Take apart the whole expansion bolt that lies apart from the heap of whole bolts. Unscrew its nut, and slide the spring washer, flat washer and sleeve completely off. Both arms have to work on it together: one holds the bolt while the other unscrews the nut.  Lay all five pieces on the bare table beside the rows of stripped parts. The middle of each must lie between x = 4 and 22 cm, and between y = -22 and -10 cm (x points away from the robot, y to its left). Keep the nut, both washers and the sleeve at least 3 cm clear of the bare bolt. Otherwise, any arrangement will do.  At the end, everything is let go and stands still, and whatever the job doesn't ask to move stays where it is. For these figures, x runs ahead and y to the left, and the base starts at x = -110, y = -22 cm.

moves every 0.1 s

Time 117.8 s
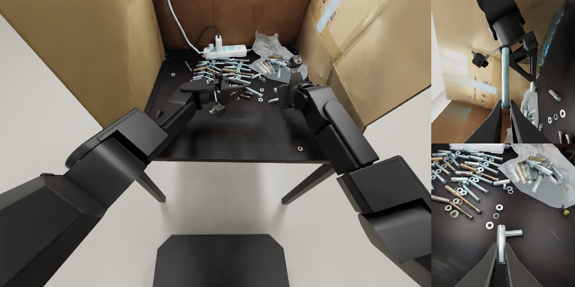C560 R554619368483564575598500522010e594593261 L526604359599489512513597481009e443581289

R507516523499507500491
R509517522499508499491
R508519527499509499491
R504520530498508500491
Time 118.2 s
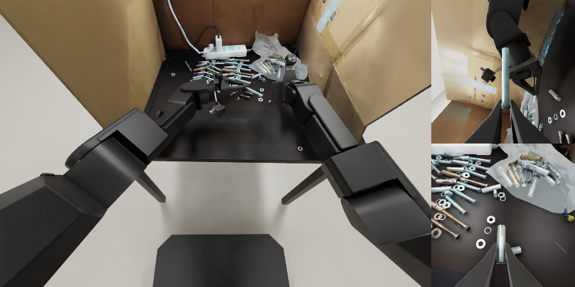C560 R554625378490564576599501512010e587592268 L526604359599489512513597481009e443581289

R505514524499507499491
R508517516498506498491
R507518512498504499491
R507516511499503499491
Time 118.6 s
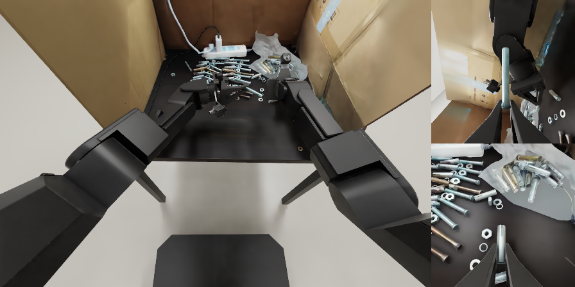C560 R554629385494563577600501507010e582590275 L526604359599489512513597481009e443581289

R507512510499503499491
R506511508498503499491
R505508507
R505508505
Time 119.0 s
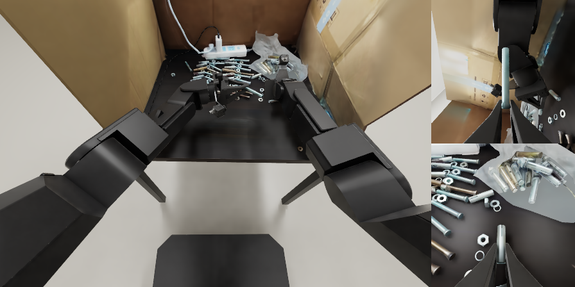C560 R554632387496564577600501505010e580589278 L526604359599489512513597481009e443581289

R506509503
R506508501
R505506501
R504504502
